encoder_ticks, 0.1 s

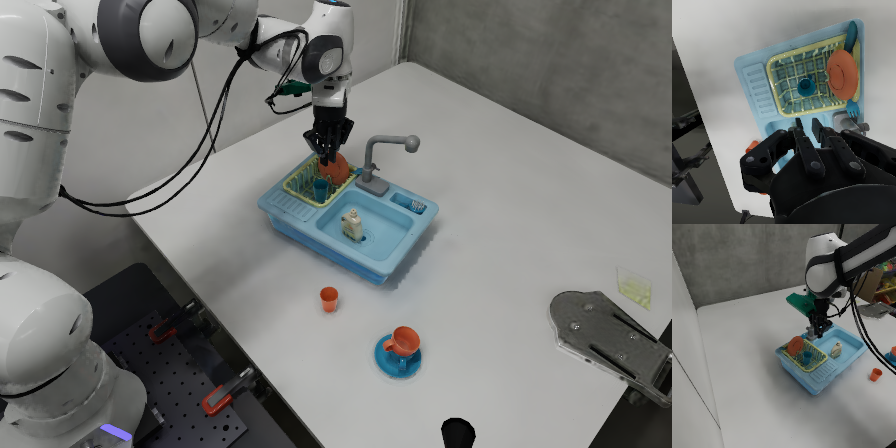R joints 24 42 -11 -88 6 122 106, 653 165 209, -12 -7 -99, 99 -5 -11, 22. Camera 98 -436 878, 47 48 -74, 72 -69 1
2316,2531,1925,1047,2119,3434,3251,22

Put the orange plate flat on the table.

2256,2616,1977,1189,2196,3378,3209,22
